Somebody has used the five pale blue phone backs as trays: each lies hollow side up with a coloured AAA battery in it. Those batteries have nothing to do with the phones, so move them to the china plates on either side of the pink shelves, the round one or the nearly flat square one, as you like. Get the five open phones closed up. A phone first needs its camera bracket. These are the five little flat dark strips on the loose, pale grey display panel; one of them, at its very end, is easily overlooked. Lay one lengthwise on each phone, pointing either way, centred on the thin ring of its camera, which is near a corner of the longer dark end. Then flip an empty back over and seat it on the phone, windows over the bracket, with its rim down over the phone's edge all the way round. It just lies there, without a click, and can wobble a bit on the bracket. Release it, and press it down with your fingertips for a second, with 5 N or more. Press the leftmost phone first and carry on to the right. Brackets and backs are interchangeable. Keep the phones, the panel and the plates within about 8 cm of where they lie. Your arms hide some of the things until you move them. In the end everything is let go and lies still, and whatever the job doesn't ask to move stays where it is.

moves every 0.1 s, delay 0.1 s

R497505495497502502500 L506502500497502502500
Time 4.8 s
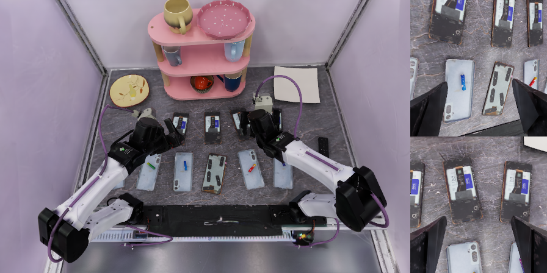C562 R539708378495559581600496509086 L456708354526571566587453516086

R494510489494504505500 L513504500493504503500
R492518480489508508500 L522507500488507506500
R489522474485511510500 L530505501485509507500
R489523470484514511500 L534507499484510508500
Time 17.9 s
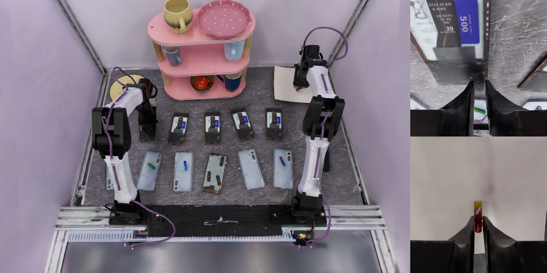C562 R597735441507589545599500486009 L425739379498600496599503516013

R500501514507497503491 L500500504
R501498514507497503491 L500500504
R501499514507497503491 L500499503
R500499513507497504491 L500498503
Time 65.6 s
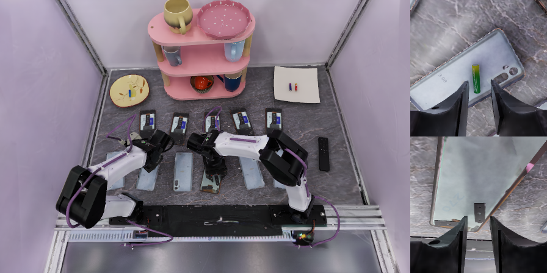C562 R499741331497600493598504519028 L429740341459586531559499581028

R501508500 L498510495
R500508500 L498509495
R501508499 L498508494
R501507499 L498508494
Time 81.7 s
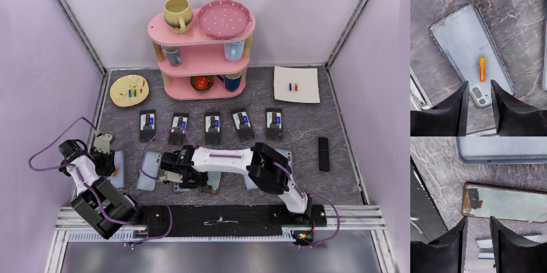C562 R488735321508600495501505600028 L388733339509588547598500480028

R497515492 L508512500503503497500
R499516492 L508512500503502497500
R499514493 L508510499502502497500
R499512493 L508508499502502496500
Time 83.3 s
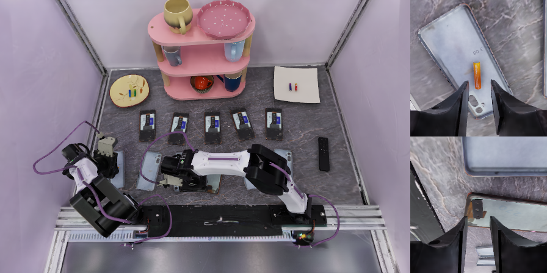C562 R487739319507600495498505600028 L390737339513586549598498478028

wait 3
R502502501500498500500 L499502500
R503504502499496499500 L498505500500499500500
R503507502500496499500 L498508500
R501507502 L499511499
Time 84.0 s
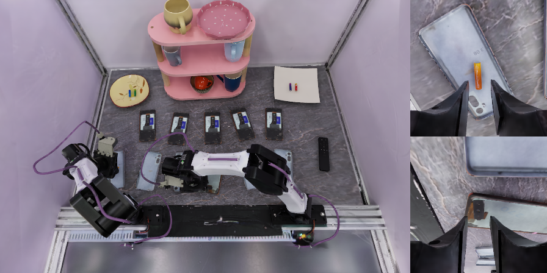C562 R488740319508599494496506600028 L390737339512586549598498478028

R500508502 L499510500
R500507502 L498508500
R499506502 L497506501
R499505502 L498506501
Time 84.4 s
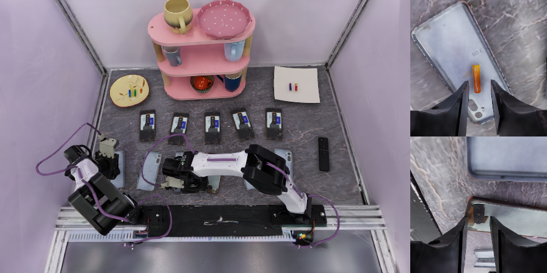C562 R489742319509599494495506600028 L390740339513586549598498478028

R499505502 L498507500
R499504502 L499507500
R500503502 L499506500
R500502502 L499504500
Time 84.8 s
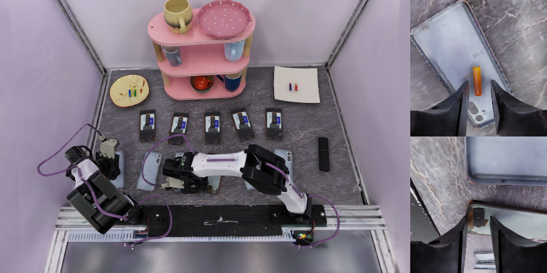C562 R488743319509599494495506600028 L390742339513586549598498478028

R500502502 L499502500
R500502502
R500502502
R500502502
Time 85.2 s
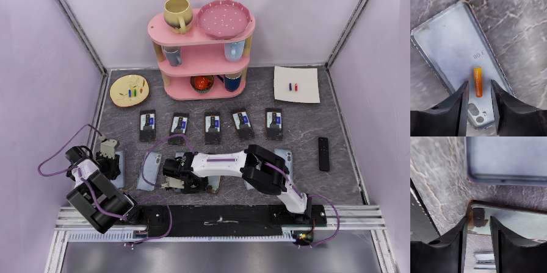C562 R488743319509599494495506600028 L390742339512586549598498478028

R500502502
R500502502
hold
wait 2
R499502500500500501471 L499500499500499500472
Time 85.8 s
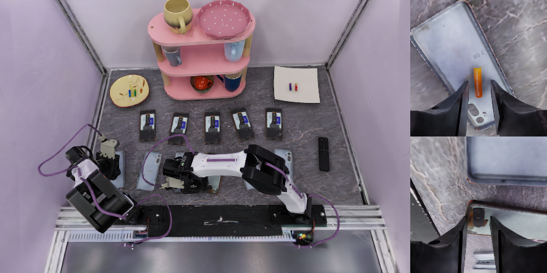C562 R488743319509599494494506600028 L390742339513586549598498478028

R499501500500500501471 L499500499500499500472
R500501499499500500483 L499500499500499500483
R500501498499501500488 L500500500500500500492
R500501498499501500488 L500500500500500500492
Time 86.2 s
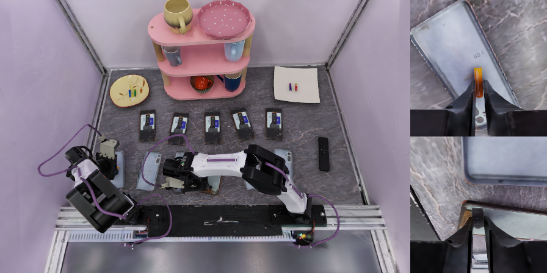C562 R488743320509600496494505600013 L390742339512586549598498479009

R500501498499501500488 L500500500500500500492
R500501498
R500501498
R499488498 L500488500500499500492
R499474499 L499477501499498500492
R499453499499505500490 L496460506499495501492
R498432499499509501490 L491445512498492502492
R502435510499515502490 L487447520497492502492
R512447519499520501490 L487458523495492501492
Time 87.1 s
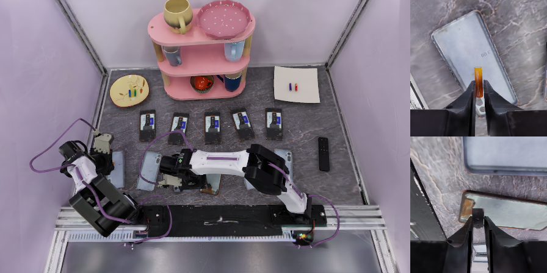C562 R486734321508600495497505600013 L386729343508585552599500485009

R520460523499521500490 L489473519494494499492
R524468531499522500490 L488480522494494499492
R522470534500522502490 L486479526495494501492
R517470533501520503490 L485478529496495502492
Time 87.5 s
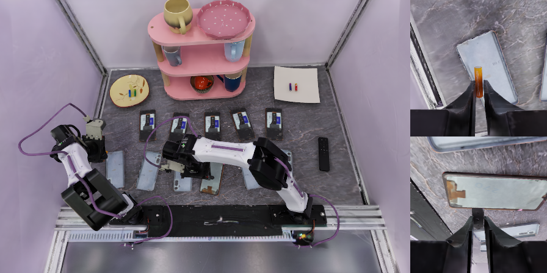C562 R492731329511599492516506599013 L383722351507587549599498490009

R519471535502521504490 L485478533497495503492
R520471536502521504490 L485480534498495502492
R520473533502519504490 L487482533498495502492
R524474534502520504490 L487483535498495503492
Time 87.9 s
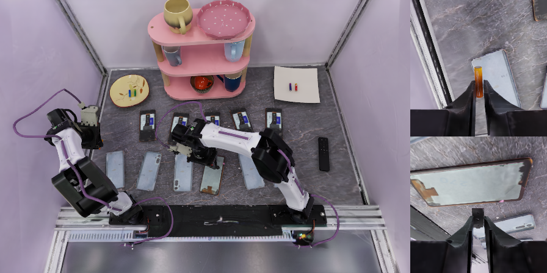C562 R498730341509599490534506594013 L378717362505587548600498493009

R525474534503520504490 L488485537498495503492
R525475532503520504490 L489486537498495503492
R529476531503520504490 L490488539499495503492
R531477530502520503490 L491489539499495503492
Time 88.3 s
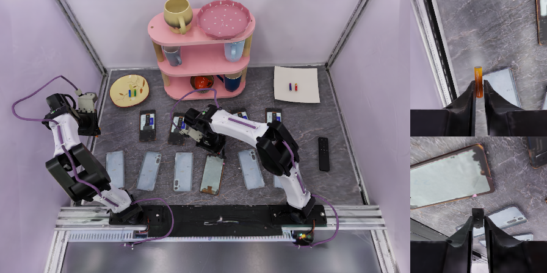C562 R506730352507599489551506586013 L375714373503588548600498497009

R532478528502519503490 L492489538500495503492
R534480527502520502490 L493490541500495503492
R536481525502520502490 L494492541500495503492
R535482523503520502490 L495493541500495503492
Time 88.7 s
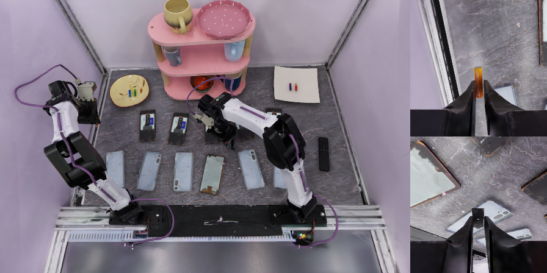C562 R515729362505599488565506576013 L373713385501588548600498500009

R537482522503520502490 L498496541500495503492
R538482523504520502490 L500497542500495503492
R536482522504520503490 L500497541500495503492
R538482521504520503490 L502499542501495504492
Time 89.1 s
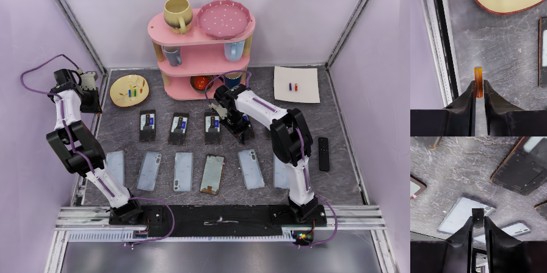C562 R527730369503599487578506562013 L373714398500588548600498503009

R539483520504521502490 L503501541501494503492
R537483518504519502490 L504501539501494503492
R538483516505520502490 L505502542502494503492
R540485514505520502490 L507504542502494503492
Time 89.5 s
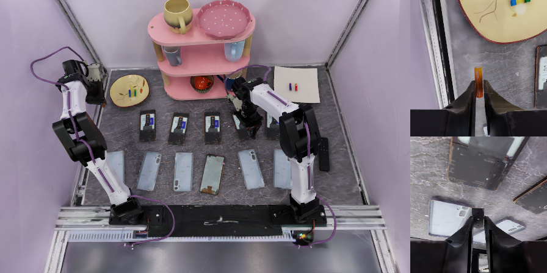C562 R539731375501599487588506547013 L374717410498587549600498507009

R538484512504520502490 L508504539502494503492
R540484513505520502490 L511507539503494503492
R540485512505521501490 L513509540503493503492
R537486509505519501490 L511507537503493504492
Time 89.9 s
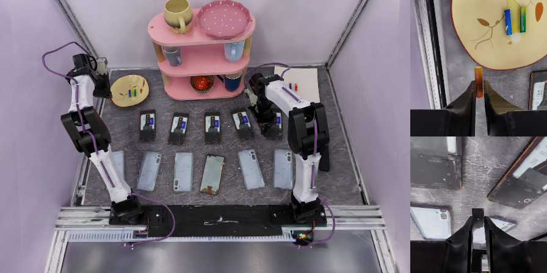C562 R552733379498599487595505530013 L378722421497587549599497511009

R538487507505520501490 L512509540505493504492
R538488506505521501490 L513511539505492504492
R535488506505520501490 L512509537506493503492
R528492505505519500490 L508512532506492503492
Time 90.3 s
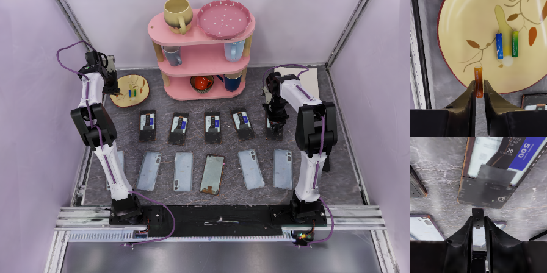C562 R564735380496599487599505512013 L383729430495587549599497516009

R519496505505517500490 L505512525506491503492
R512498503505514500490 L501509519505491504492
R507499504505511500490 L499508516505492504492
R505499504505510500490 L500510512504494504492
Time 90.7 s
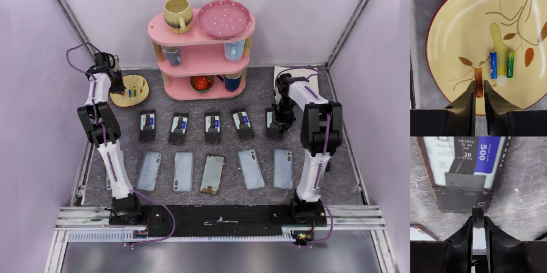C562 R569738380495599488600505501013 L385734434492586551597496523009

R503499505505508500490 L500511509503496504492
R502497505504507500490 L500509508502497504492
R502497505504507500490 L500506508503498504492
R503497504503506500490 L500505508503498504492
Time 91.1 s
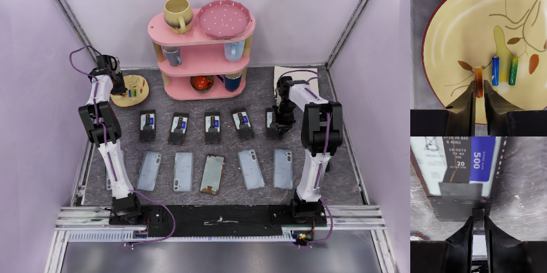C562 R569741381495599491600505497013 L385737434490586550597496525009

R503498502502506500490 L501504507503498504492
R503497502502505500490 L500501508503498504492
R503497502501505500490 L500499509503499504492
R503497501501504500490 L501498509503499504492
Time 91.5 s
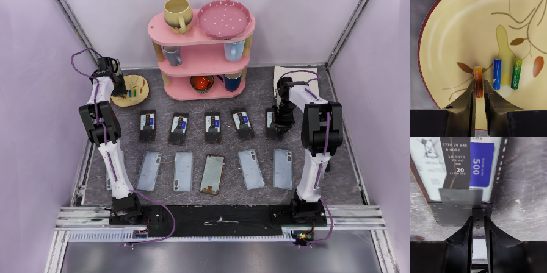C562 R569742381494600492600505496013 L385740434490586550596496526009

R503497501501504500490 L501499508503499504492
R503497500500504500490 L501499507502499504492
R503497500500504500490 L501500507502499504492
R503496500500504500490 L501498507502500504492
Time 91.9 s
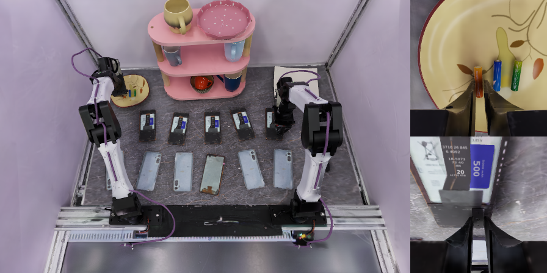C562 R569742382494600492600505496013 L385740434490585551596496527009

R503496500500504500490 L501498506502500504492
R503496500500504500490 L501498506502500503492
R503497500500504500490 L500499504
R503496500500503500490 L499500502
